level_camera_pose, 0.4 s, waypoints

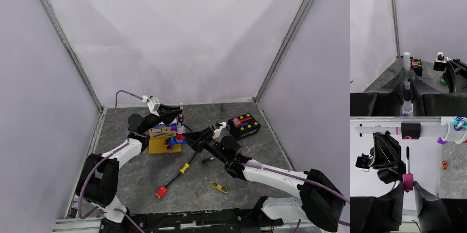R 41 609 414, -73 -2 68, -1 100 2, 19. L 8 540 512, 85 -34 39, 42 1 -91, 12. Camera 893, -1 76 66, 100 2 0
R510652354427498568499600502019 L502635378585466539542501409012

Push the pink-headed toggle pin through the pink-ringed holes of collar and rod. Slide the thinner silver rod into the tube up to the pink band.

R510652354427498568499600502000 L502636378585465539542502409000
